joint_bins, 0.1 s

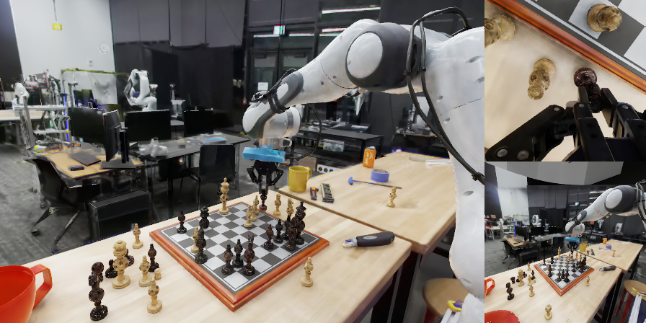R joints -16 27 -2 -96 1 126 42, 649 -204 81, 2 -1 -100, 87 50 1, 16. Camera 38 477 419, 71 -66 -25, -67 -74 4

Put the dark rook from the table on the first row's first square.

128 122 129 129 127 121 129 0
